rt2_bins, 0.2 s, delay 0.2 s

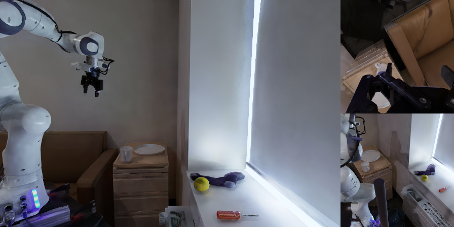R 394 204 505, -4 23 -97, -21 95 23, 89. Camera -197 -842 527, 79 61 -12, 61 -79 0

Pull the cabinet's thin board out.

0 138 121 114 128 124 133 3
